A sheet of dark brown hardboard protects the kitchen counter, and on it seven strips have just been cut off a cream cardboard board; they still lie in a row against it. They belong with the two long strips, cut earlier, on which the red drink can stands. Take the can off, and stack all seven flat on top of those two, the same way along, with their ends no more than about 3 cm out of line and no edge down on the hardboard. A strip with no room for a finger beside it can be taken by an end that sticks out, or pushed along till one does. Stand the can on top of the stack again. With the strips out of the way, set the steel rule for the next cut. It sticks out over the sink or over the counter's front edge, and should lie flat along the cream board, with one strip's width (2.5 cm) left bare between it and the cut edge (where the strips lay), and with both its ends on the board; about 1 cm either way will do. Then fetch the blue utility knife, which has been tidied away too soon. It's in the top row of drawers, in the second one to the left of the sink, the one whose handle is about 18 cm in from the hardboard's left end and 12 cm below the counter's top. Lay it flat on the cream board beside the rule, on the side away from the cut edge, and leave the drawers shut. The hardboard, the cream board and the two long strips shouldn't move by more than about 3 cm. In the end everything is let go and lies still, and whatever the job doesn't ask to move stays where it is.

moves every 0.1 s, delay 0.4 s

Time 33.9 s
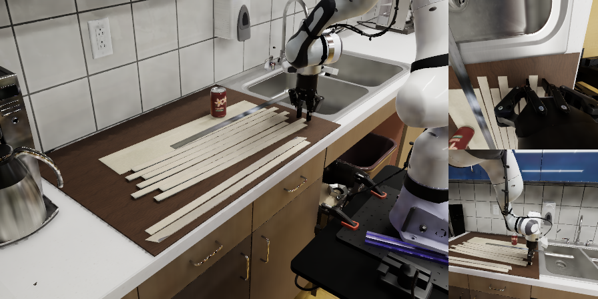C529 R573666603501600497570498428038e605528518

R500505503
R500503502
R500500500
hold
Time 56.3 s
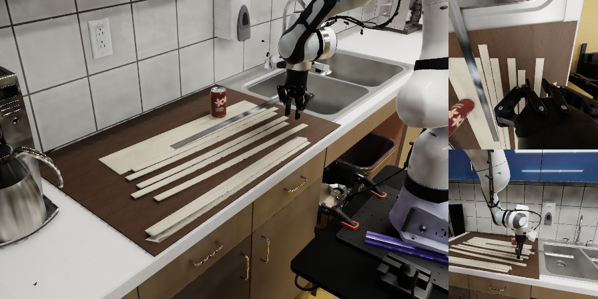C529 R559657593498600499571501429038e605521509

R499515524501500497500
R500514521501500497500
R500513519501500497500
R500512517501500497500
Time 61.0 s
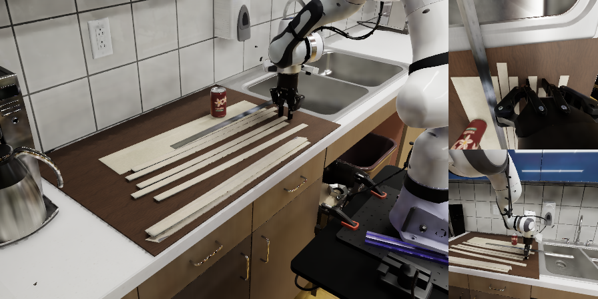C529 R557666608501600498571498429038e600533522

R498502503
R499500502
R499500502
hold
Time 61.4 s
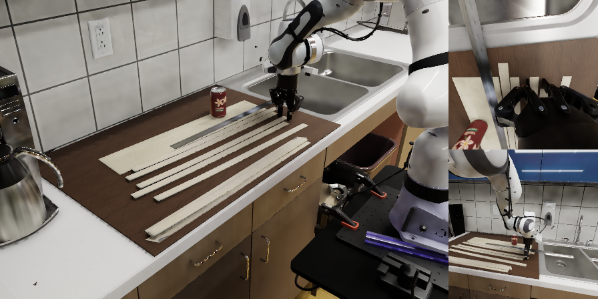C529 R556668608500600500571500429038e600534523

hold
hold
hold
hold
hold
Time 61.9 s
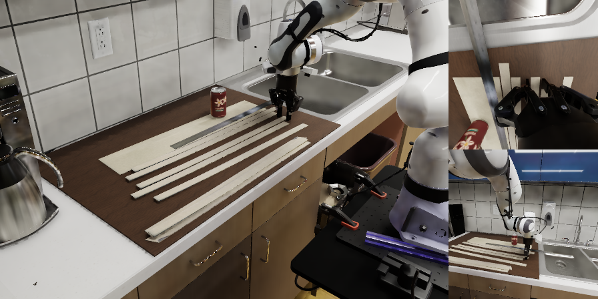C529 R556668609500600500571500429038e600534523

R501500500499501500462
R501500500499501500462
R500500499499500500464
R501501498499500500473
R502488495499500500476
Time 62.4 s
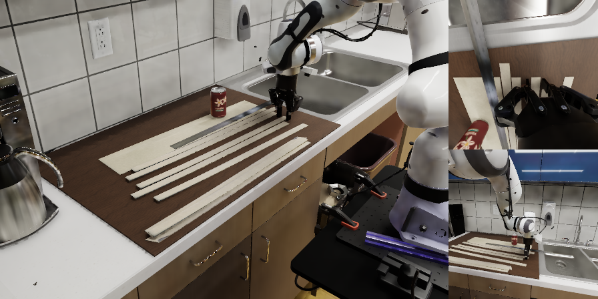C529 R556668609500600500570500429036e600535523

R502474492498500501476
R506474477498499501476
R509475463
R512480448
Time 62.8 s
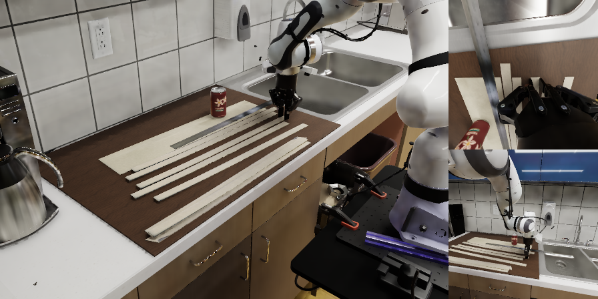C529 R556668610500600500570500429023e600534523

R512485451
R512487449499499502490
R513488448
R514489444
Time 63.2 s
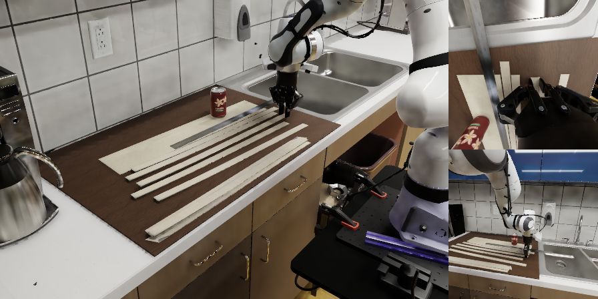C529 R556664607501600500571499429024e601532521

R512489452501500503490
R513488451
R513488449501500502490
R514489447
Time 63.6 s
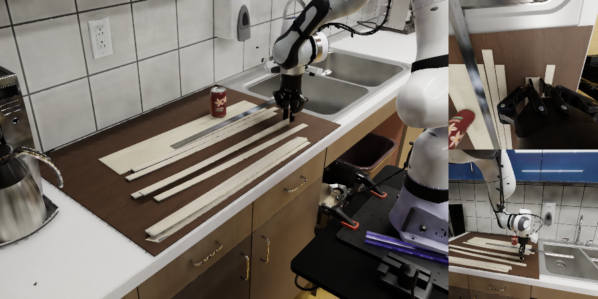C529 R559663595501600498572497431024e602525515

R512489453501500502490
R512489458501500503490
R511489463502500503490
R510490467502500503490
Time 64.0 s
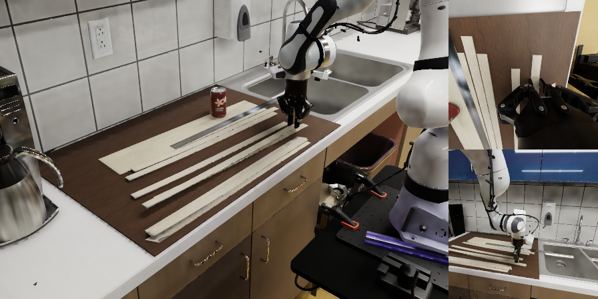C529 R561663583502600497573497432024e604520509

R509491471
R508491476
R506494481
R505496484
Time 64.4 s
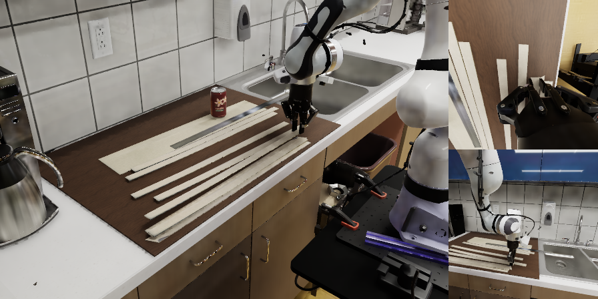C529 R563663573501600497574497433024e606516503

R505498486
R504500488
R503501490
R503501492
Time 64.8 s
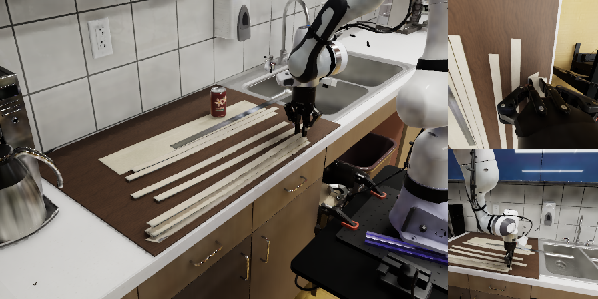C529 R565663568501600498574498433024e606515501

R502500493
R502500494
R502499494
R502499495
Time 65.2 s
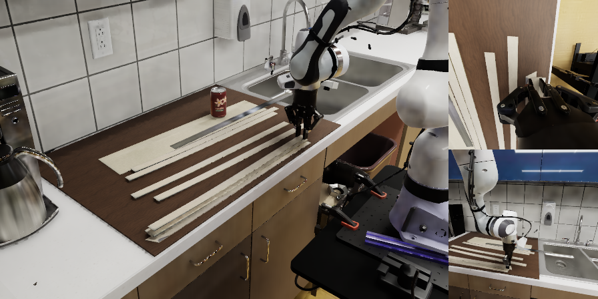C529 R565665566501600498574498433024e606515501

R502498495
R502498495
R502498495
R502497495
R501496497
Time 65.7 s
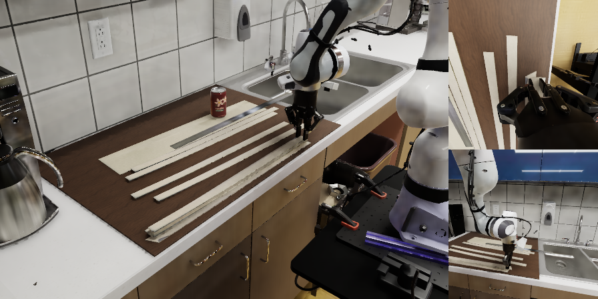C529 R565665566501600498574498433024e606515501

R501496497
R501496499
R500497500
hold
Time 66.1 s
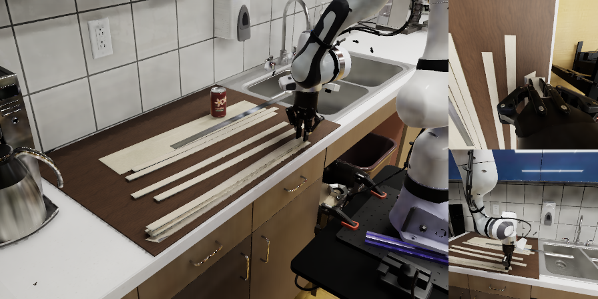C529 R565666565499600499573500432024e607514500

hold
hold
hold
hold
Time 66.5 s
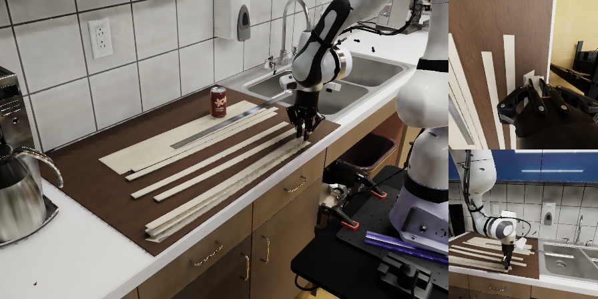C529 R566665565499600499573500432024e607514499

hold
hold
hold
hold
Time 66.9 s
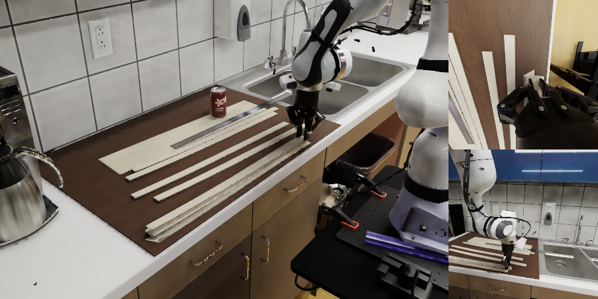C529 R565664565499600499573500432024e607514499

R500501500499500500514
R500501500499500500514
R500501500499500499514
R500501500499500499509
hold
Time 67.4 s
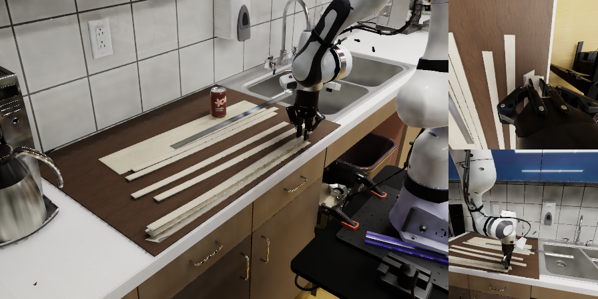C529 R565664565499600499574500432024e607514499

hold
hold
hold
R499500502
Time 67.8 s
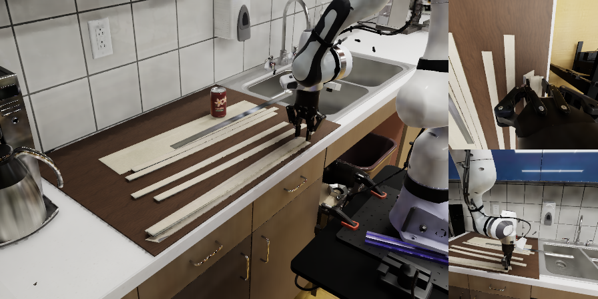C529 R566664565499600499574500432038e607514499

R499501502
hold
R498490505
R497478510
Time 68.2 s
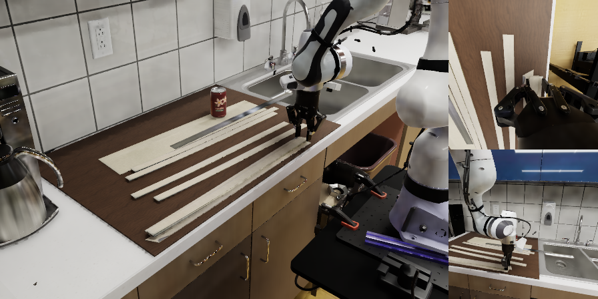C529 R566664564499600498574499432038e607514499

R494478524
R492481535501501500500
R491487541
R491495546
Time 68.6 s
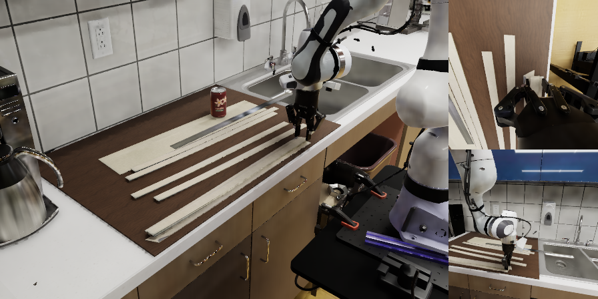C529 R565664565499600498574499432038e607514499

R491503549500501500500
R491507551
R491509553
R491508554500500499500
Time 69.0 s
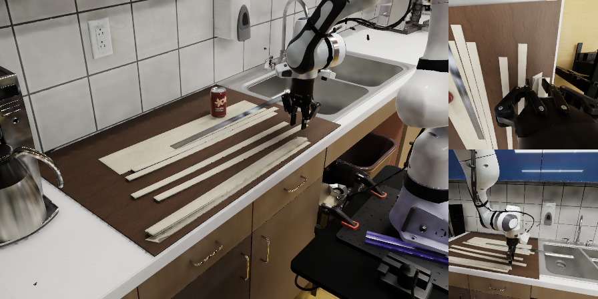C529 R562657576499600499573500431038e607515501

R491507554
R491506554
R490506555501500498500
R490506555
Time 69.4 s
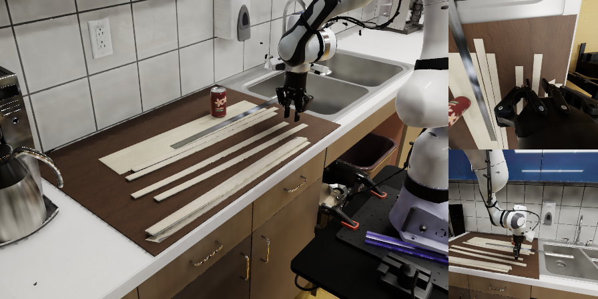C529 R559658588499600499572500430038e605519508

R490506555
R489506554
R490506551
R492506542501500498500
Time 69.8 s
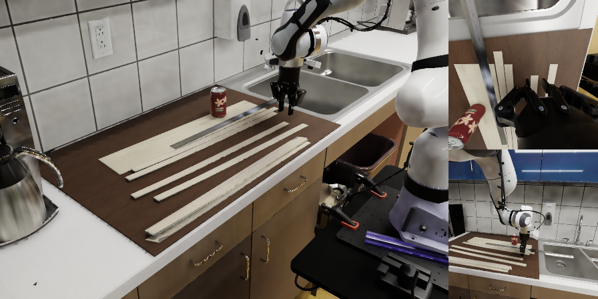C529 R555658602499600499571500430038e603527516

R493509536
R494510531
R495510527
R495509524
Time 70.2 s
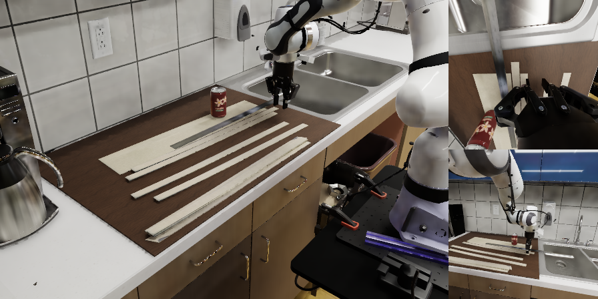C529 R552658615499600499570500429038e601535523

R496508521
R497506519
R498505517
R498505516
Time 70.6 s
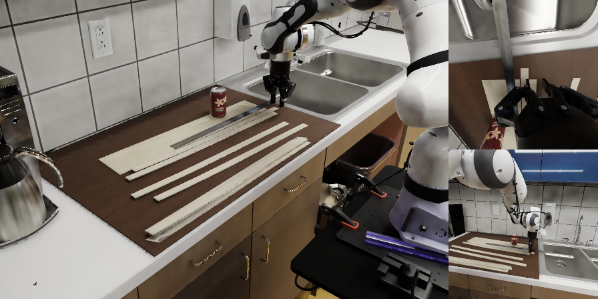C529 R550661623499600498570499428038e599542528

R498505516
R499504514502499498500
R500504511502499498500
R500503508502498498500
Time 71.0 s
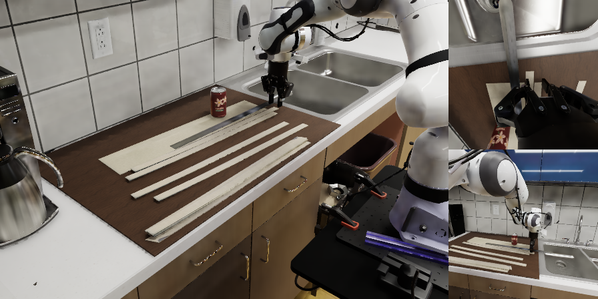C529 R549662626499600498569499428038e599546530

R501502506501498498500
R501501505501498498500
R501500505502498498500
R501500505
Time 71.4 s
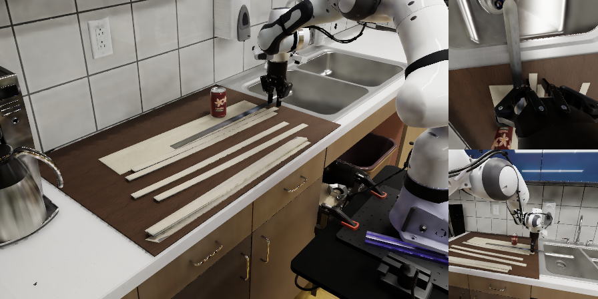C529 R549663629499600498569500428038e598548532

R500501503
R500501502
hold
hold
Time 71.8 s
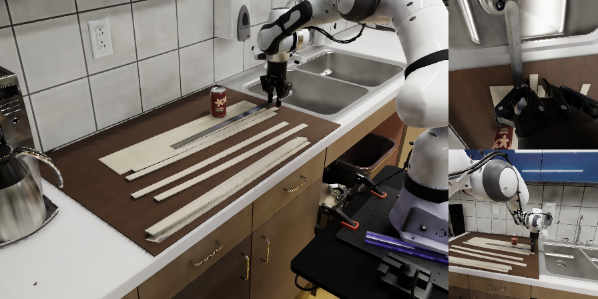C529 R549663629500600499570499428038e598549532

hold
hold
hold
hold
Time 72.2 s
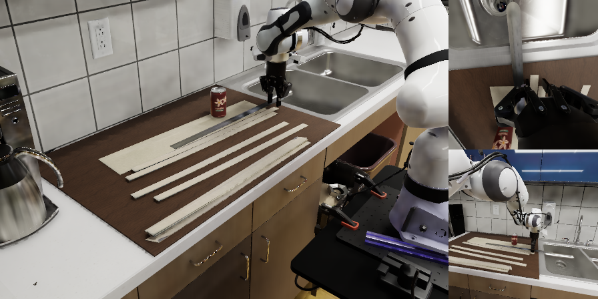C529 R549663630501600500570499429038e597549532

R500504499
R500506498
R501509497
R501511496
R502509496
R502509496
R502509496
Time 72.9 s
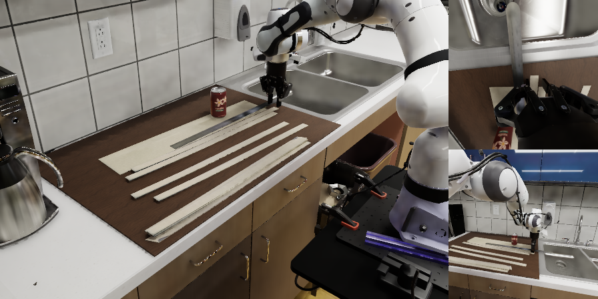C529 R549664630501600500570499429038e597549532

R502506497
R502504497
R502502497
R502501497
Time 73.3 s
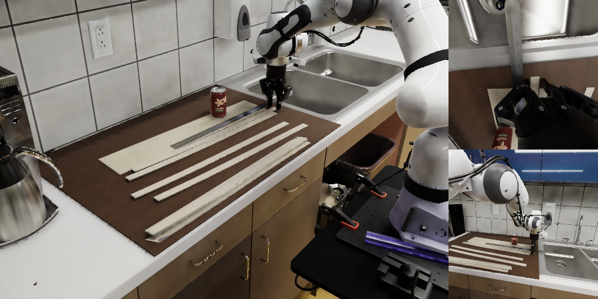C529 R549667630501600500570499429038e597551532

R502501497
R502501497
R502500497
R502500497
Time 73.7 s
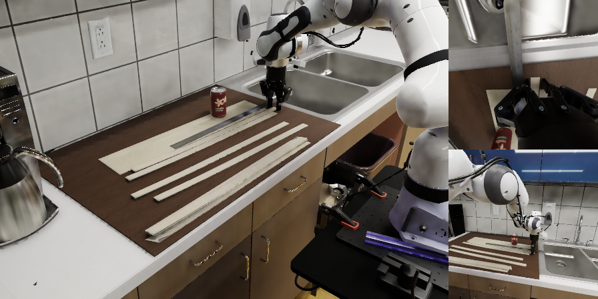C529 R549668630501600500570499429038e597551533

R502500497500501500462
R502500497499501500462
R502500496499501500464
R502501496499501500473
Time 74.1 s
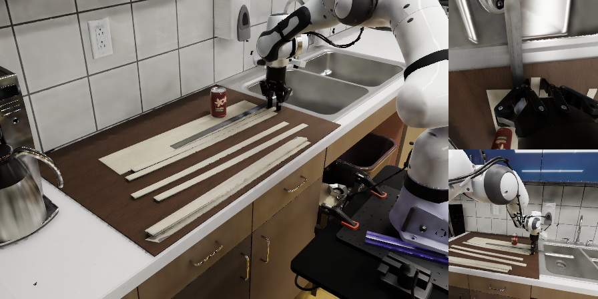C529 R549668630500600500571500429038e597551533

R502501496499501500476
R501501496499501500476
R501501497499501500476
R501501497
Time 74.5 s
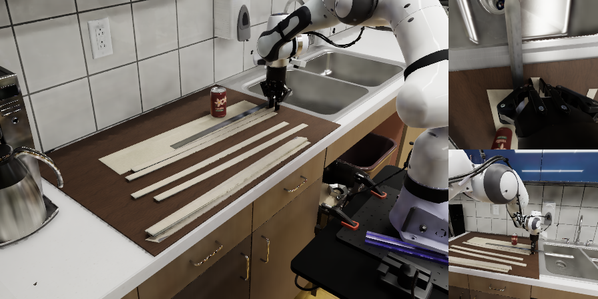C529 R549668630500600501571500429024e597551533

R500501497
R500501498
R500501498
R500501498
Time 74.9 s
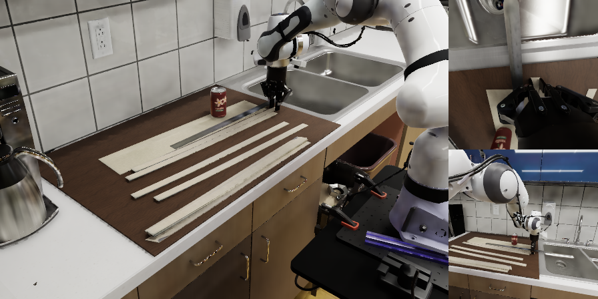C529 R549668629500600501570500429023e597550532

R500501498
R500487496
R501474494498501501490
R504473480498500501490
R506473468
R507477456
R504482466
R504485464501499502490
R505487463501499502490
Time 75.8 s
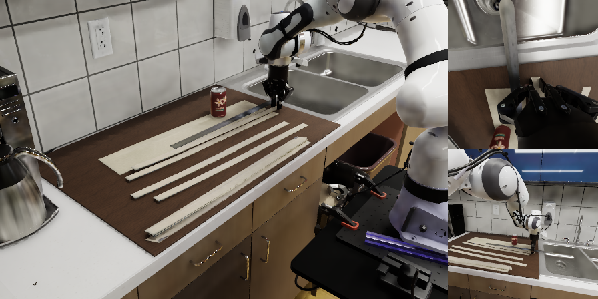C529 R551665626501600499570499428024e598546530

R506488458502499503490
R504488468502499503490
R504487467502499503490
R505486465502500502490
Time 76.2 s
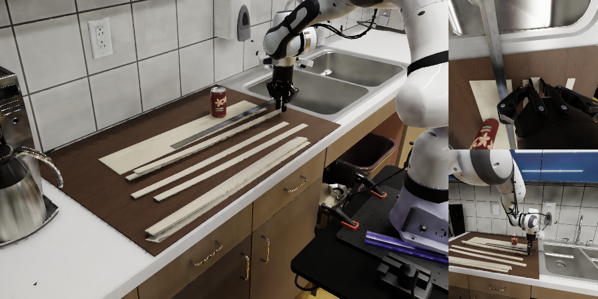C529 R554663614502600497571497429023e601537525

R506486461502500502490
R503486471502500503490
R503486469503500503490
R504486468503500503490
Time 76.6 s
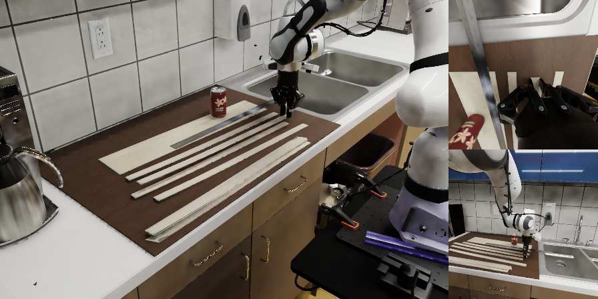C529 R557664603501600496572496430023e603530520

R505487462503500503490
R502486472502500503490
R503486471502500503490
R503485471503500503490
